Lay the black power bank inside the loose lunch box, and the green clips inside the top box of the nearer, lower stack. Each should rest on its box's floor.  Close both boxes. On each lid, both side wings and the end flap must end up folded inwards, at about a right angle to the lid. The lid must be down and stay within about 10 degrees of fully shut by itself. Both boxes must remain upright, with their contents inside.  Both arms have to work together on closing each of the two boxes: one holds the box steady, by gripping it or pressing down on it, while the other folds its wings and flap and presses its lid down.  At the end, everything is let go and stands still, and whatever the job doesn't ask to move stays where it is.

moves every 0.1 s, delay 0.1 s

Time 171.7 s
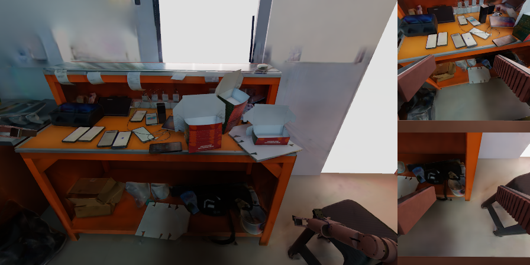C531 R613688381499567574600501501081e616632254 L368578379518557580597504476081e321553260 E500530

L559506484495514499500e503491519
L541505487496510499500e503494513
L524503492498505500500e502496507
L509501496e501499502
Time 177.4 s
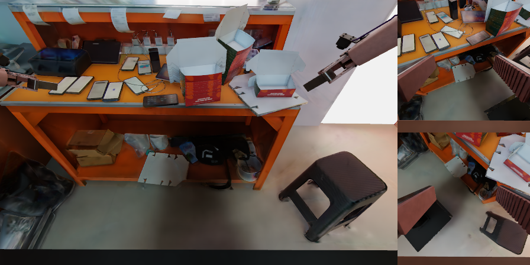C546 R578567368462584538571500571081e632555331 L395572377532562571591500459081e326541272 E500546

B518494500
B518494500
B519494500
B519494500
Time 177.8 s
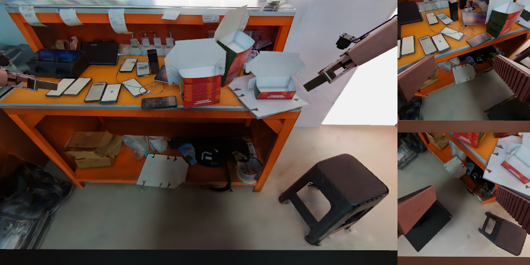C546 R577569364462584538571500571081e630558326 L393575374533562571591500459081e324543269 E500546

B519495500
B518495500
B518495500
B518495500
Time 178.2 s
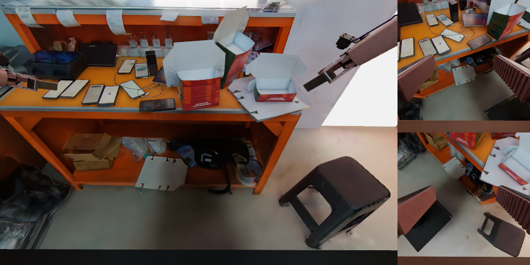C546 R574566367462584538570500571081e628555330 L390572376532562572591500459081e322540271 E500546

B518494500
B519494500
B519494500
B519494500
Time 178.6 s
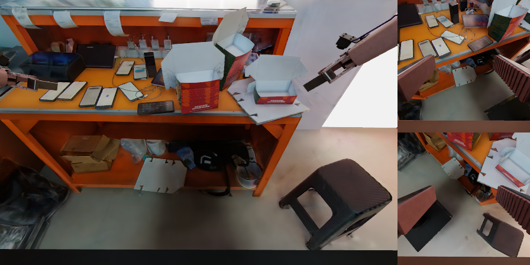C546 R574571363463584538572500570081e627559325 L391576375534562571591500458081e321545271 E500546

B518495500
B518495500
B518495500
B518494500
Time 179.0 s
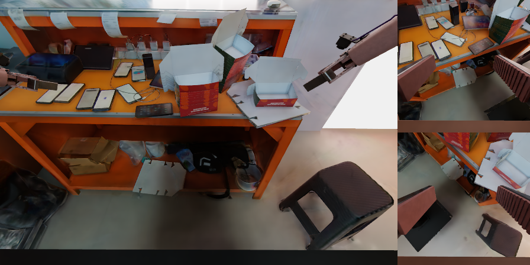C546 R572568363463584538572500570081e625557325 L388574376533562571591500458081e319542271 E500546

B518494500
B519494500
B519495500
B519495500
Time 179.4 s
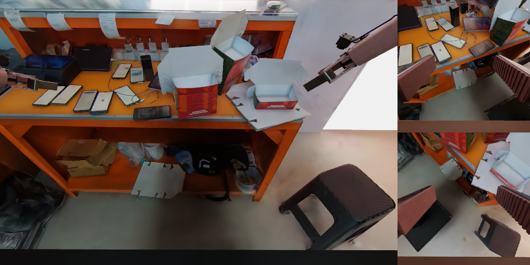C546 R573566364462584538571500570081e627554326 L390571375533562571591500459081e321540270 E500546

B518495500
B518494500
B518494500
B518494500
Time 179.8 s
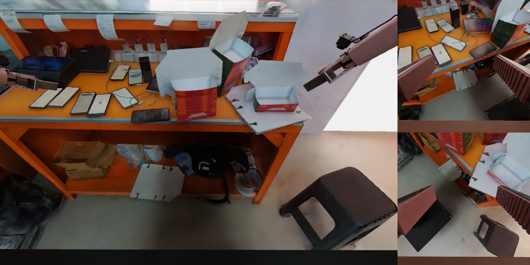C546 R572569363462584538571500570081e626558325 L389575374533562571591500458081e320543269 E500546

B519494500
B518495500
B518495500
B518495500
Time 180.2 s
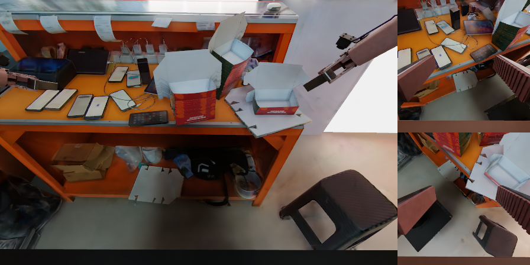C546 R573570362462584538571500571081e626558324 L389575371532562571591500459081e320544266 E500546

B518495500
B519494500
B519494500
B519494500
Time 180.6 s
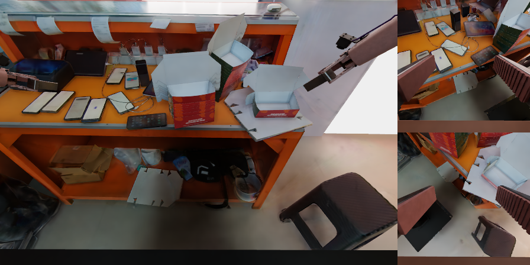C546 R573569362462584538571500571081e627557325 L390574373533562571591500459081e321543268 E500546

B518494500
B518495500
B518495500
B518495500
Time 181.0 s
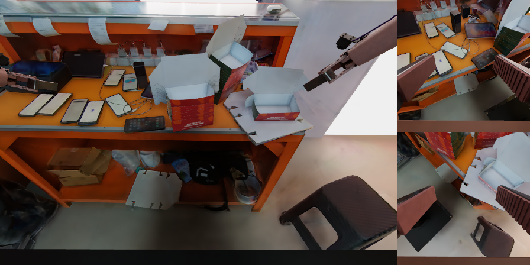C546 R574566363462584538571500571081e627554326 L390571373533562571591500459081e322539268 E500546

B518494500
B518494500
B519494500
B519495500
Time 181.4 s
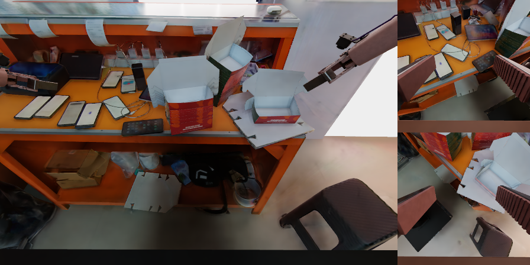C546 R576570363462584538571500571081e629558325 L392575373533562571591500459081e324543268 E500546

B519495500
B518495500
B518494500
B518494500
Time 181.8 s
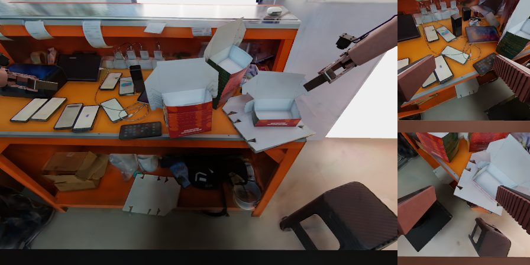C546 R572575365462584538571500570081e626563327 L389581376533562571591500458081e320549271 E500546

B518494500
B519494500
B519495500
B519495500
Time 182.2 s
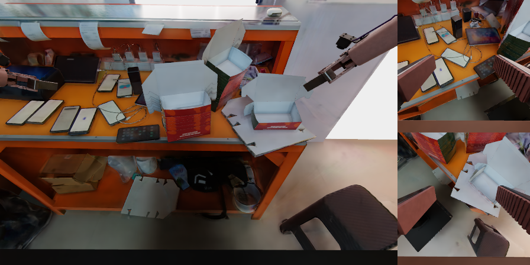C546 R574571363462584538571500570081e627559325 L391576374533562571591500458081e321544269 E500546

B518495500
B518495500
B518494500
B518494500
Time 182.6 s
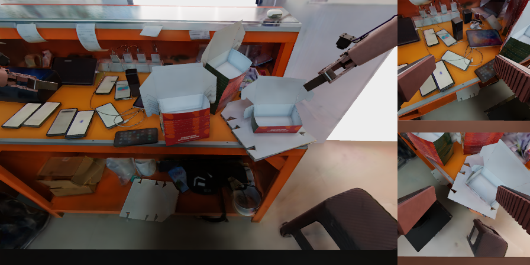C546 R574569361462584538571500570081e627558323 L390575373533562571591500458081e321543268 E500546

B519494500
B519494500
B519495500
B518495500
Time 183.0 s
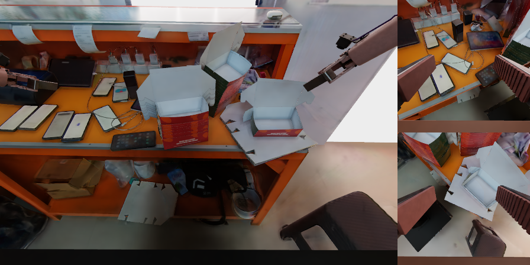C546 R578572361462584538571500570081e631560323 L394577372533562571591500458081e325545268 E500546

B518495500
B518494500
B518494500
B518494500
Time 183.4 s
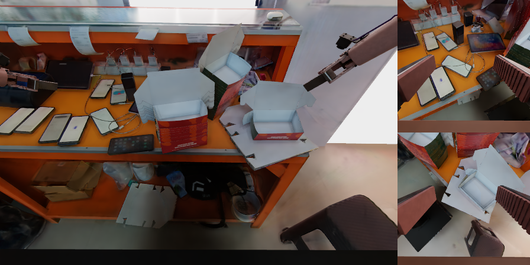C547 R574571358462584537570500571081e628559321 L390576366532562572592500460081e323544260 E500546

B518495500
B518495500
B519495500
B519494500
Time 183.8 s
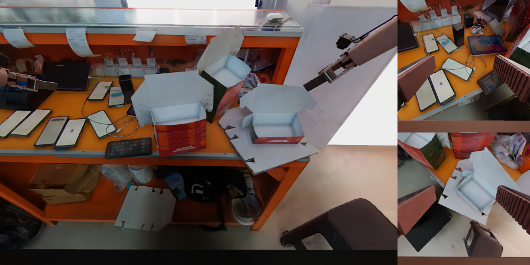C546 R568573363462584538570500571081e622561326 L385578372532562571591500459081e316546267 E500546

B519494500
B519494500
B518494500
B518495500
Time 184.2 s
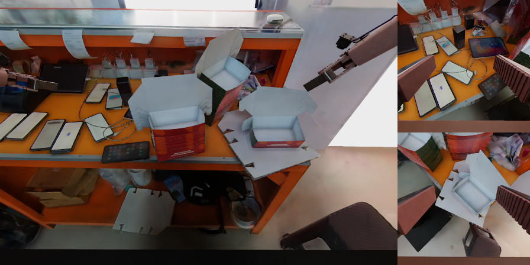C546 R574572364462584538571500571081e628560327 L391577374532562571591500459081e323546269 E500546

B518495500
B518495500
B518495500
B518494500
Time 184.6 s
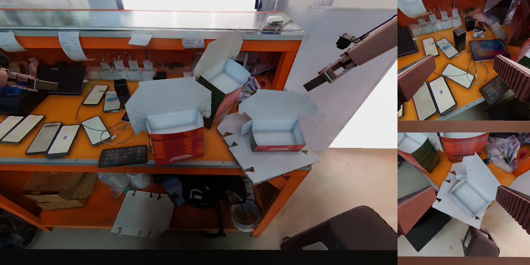C546 R575572368462584538571500571081e629561330 L392578377532562571591500459081e323546272 E500546

B519494500
B519494500
B519494500
B518495500
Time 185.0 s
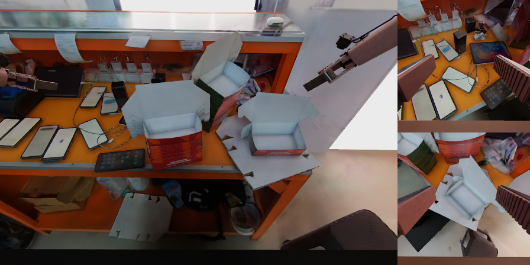C546 R579574363462584538571500571081e633562326 L395579372532562571591500459081e327547267 E500546

B518495500
B518495500
B518495500
B519494500
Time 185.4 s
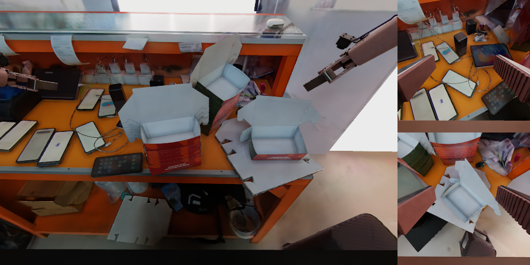C546 R577568366462584538571500570081e630557328 L393574377533562571591500458081e324542273 E500546

B519494500
B519494500
B518494500
B518495500
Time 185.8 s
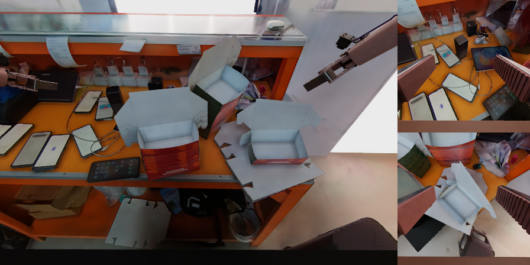C546 R575570363462584538571500571081e629559325 L392576372532562571591500459081e323544267 E500546

B518495500
B518495500
B519494500
B519494500
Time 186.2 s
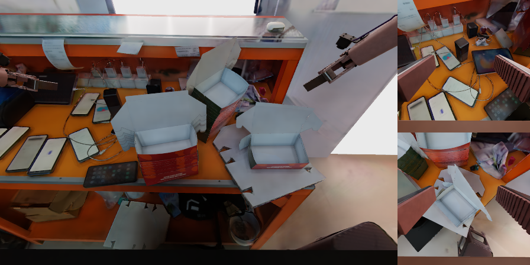C547 R576571361462584538570500571081e630559324 L393577371532562572591500459081e324545265 E500546

B519494500
B518494500
B518495500
B518495500
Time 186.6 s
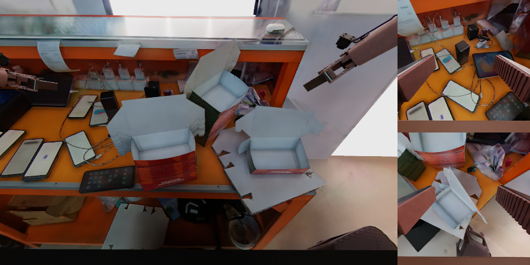C546 R573570364462584538570500571081e627558327 L390575373532562572591500459081e322544268 E500546

B513496500
B509497500
hold
hold
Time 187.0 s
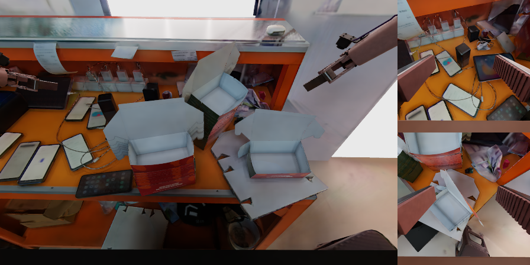C546 R576568364462584538571500571081e630557326 L393574374533562571591500459081e324542269 E500546

hold
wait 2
R502503495501498499484 L503504503500498500500
R503506490501496499484 L505508506500496500500
R504508490501496499489 L506511506499496500500
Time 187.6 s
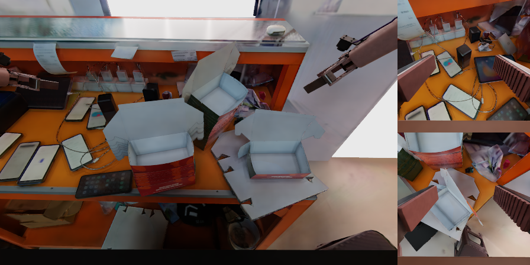C546 R577569362462585538569499572072e632557325 L393574375531562573592500461081e325542270 E500546

R504508490501496499500e524500491 L505511506499496500500
R504508490501496499500e529498489 L505510506499496500500
R507508490501496498500 L506511506499496500500
R505508489500496499500 L506511506499496500500
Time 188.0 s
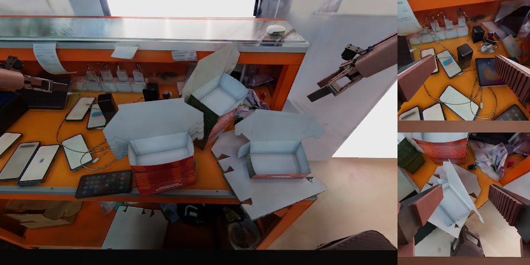C546 R575576357461584536564497577065e636562322 L392582377526562574595499468081e323544273 E500546

R504507491500497500500 L505510504499496501500
R504507491501496499485e519499490 L505509504499496501500
R504507490501495499485e522498488 L506510506500496500500
R506508490500496498490 L506511506500496500500
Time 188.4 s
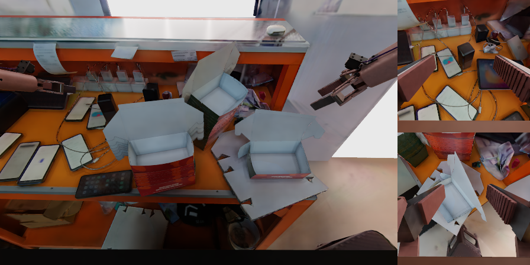C546 R576579353459584534559496581056e641564320 L394586379520563575597499475081e325542279 E500546

R505508490501496499500 L505512505499496501500
R504508489501496499500 L506510506499496500500
R505509489500496499500 L507510506499496500500
R504508490501496499500e515502490 L506511506499495501500
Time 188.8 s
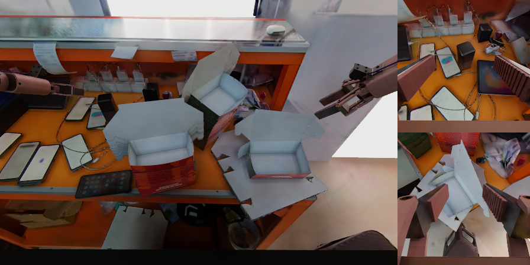C546 R578582348458585532553494584051e645565317 L397590382516563576598498481081e328542286 E500546

R504507491501497499500e514500490 L505509505499496500500
R504508492501496499485 L505509505499497500500
R502509491501495499485 L506511506499495500500
R503510490500496499491 L507511506499495500500
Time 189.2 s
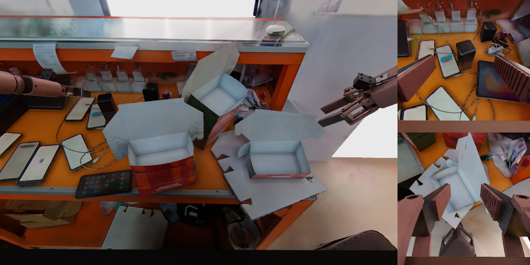C546 R579586344457585531548492587041e650567313 L399594384510565576599498488081e332542293 E500546

R503510491500496499500 L506511506499496500500
R502510491501495499500 L506511507500496501500
R502509491501495499500 L507511507500495501500e514506518
R503509491501496499500 L507512506499495500500
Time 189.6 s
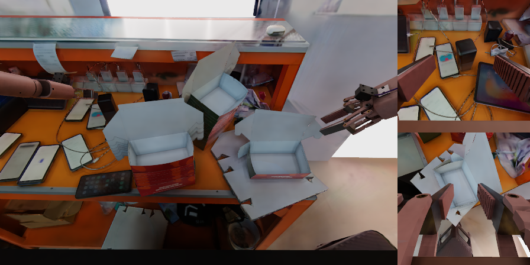C546 R580590340456585529541490591036e652571311 L401599387504565576600499496081e337542300 E500546

R502507494 L506508503
R500508496500497499500 L504507504499497500500
R499510495500495499500 L505510506499495500500
R499511494501495499500 L507511506499496500500
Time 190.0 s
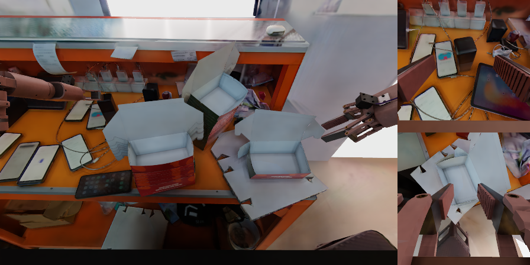C546 R581593337456586528536489593036e653574309 L403603390499566575600499502081e343544306 E500546

R498512494501495499500 L507511506499496500500
R498512494500496499500 L506510507500495501500
R499511494501496499500 L506511507500495501500
R499511494501495499500 L506511506499495500500
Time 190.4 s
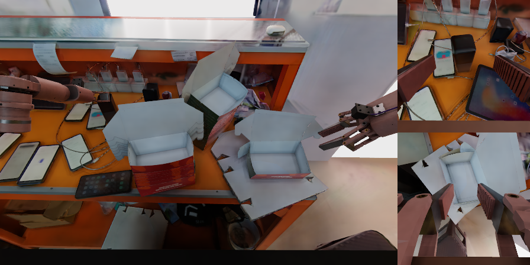C546 R581598335456586526529487595036e653578307 L406607393493566575599499510081e349545312 E500546

R499508496500497499500 L505507503
R498509498500497500500 L502503501
R496512498501496500500
R496513497501496499500
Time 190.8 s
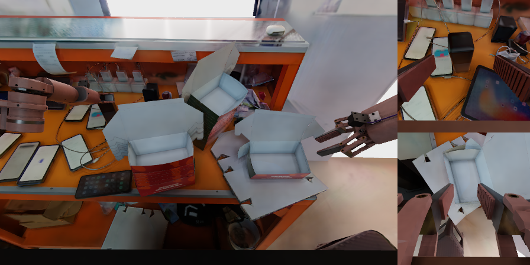C546 R580603333455586524523486596036e653582305 L407609394491567574599499513081e353545315 E500546

R496513498501495499500
R496513498500496499500
R496513497500496499500
R496512497501495499500
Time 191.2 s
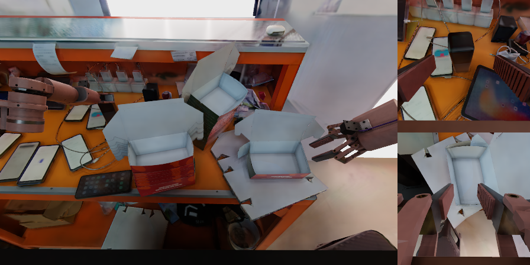C546 R578608333455586522516484597036e652586303 L407609394490567574599499514081e353545315 E500546

R497510498500497499500
R497509498500497499500
R496509498501497500500
R497509499501497500500
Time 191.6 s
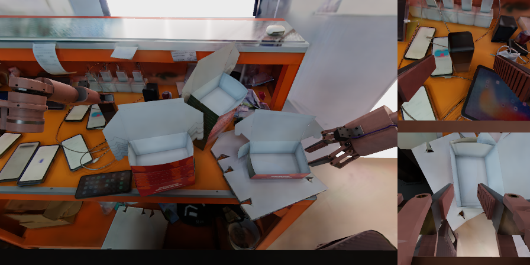C546 R576612332455587520511483598036e651589302 L407610394490567574599499514081e353545315 E500546

R498508499
R497507499500498499500
R497506499
R498505499500498500500
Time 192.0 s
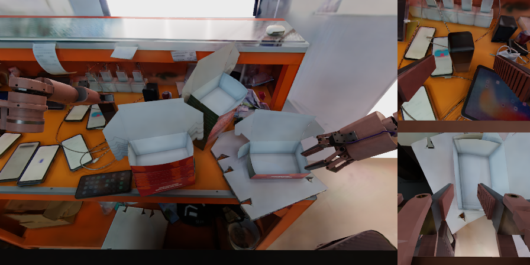C546 R575616331455587519507482598036e651592300 L407610394490567574599499514081e353545315 E500546

R499505499
R498505499500498500500
R498504499
R499504499500499499500
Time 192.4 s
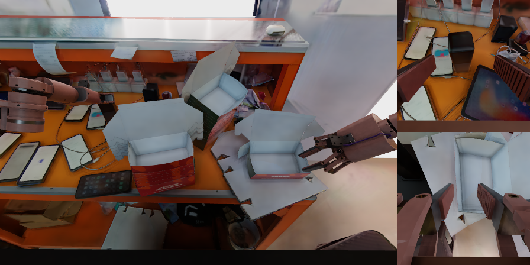C546 R574618331454587519504481598036e651593299 L407610394490567574599499514081e353545315 E500546

R499504500
R499503500500499500500
R499502499
R499502499500499500500
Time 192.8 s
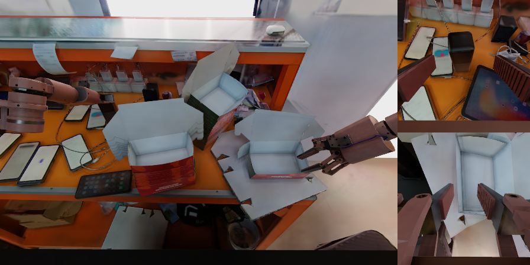C546 R574619331455587518503481598036e650594299 L407610394490567574599499514081e353545315 E500546

R499502500
R499503500500499500500
R499502500
R499502500501499500500
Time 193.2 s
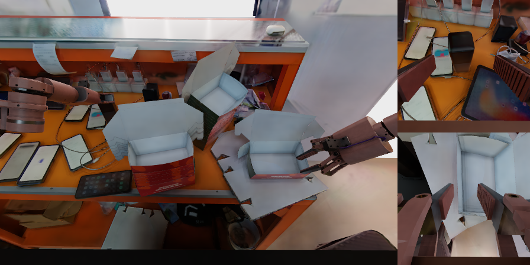C546 R574620331455587517501481598036e650594299 L407610394490567574599499514081e353545315 E500546

R499502499
R500502499
R500502500500499499500
R499503500
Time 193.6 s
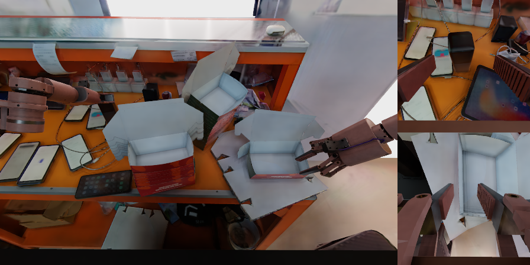C546 R573621330455587517500481598036e650595298 L407610394490567574599499514081e353545315 E500546

R499502500
R499501500
R500501500
hold
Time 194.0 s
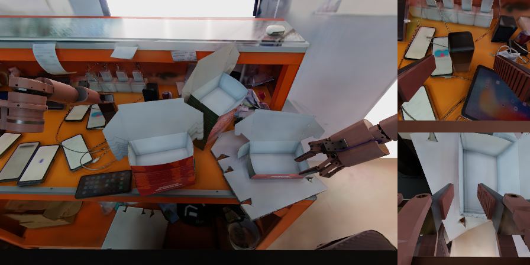C546 R573622330455588517500481598036e650595298 L407610394490567574599499514081e353545315 E500546

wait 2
R498503500 L499503504
R496506500500499500500 L498508508
R496506500 L497509510
R496506501 L497510510
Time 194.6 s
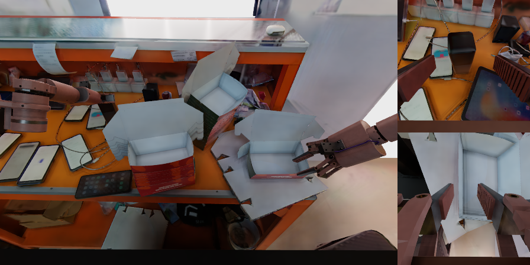C546 R572623331455588517499480598036e649596298 L406612397490567574599499514081e353546315 E500546

R496506501 L498508508
R496506500 L498508508
R496505500 L498508509
R497505500 L497508508
